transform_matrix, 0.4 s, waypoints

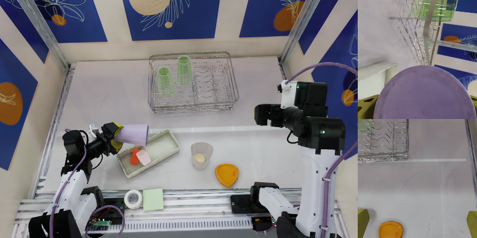R 213 -319 337, 66 -1 -75, -2 -100 0, 92. L 253 212 146, 66 -70 -27, 27 -12 96, 68. Camera -169 -18 968, 50 0 -86, -2 -100 -2
right matrix: 0.750 -0.015 0.662 0.213 -0.013 -1.000 -0.008 -0.319 0.662 -0.003 -0.750 0.337; gripper: 0.092
left matrix: 0.701 0.265 0.662 0.253 0.705 -0.116 -0.699 0.212 -0.109 0.957 -0.268 0.146; gripper: 0.068

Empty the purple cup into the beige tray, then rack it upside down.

right matrix: 0.752 -0.010 0.659 0.213 -0.014 -1.000 0.000 -0.319 0.659 -0.009 -0.752 0.337; gripper: 0.093
left matrix: 0.654 0.125 0.746 0.254 0.695 -0.489 -0.528 0.199 0.298 0.863 -0.407 0.146; gripper: 0.028
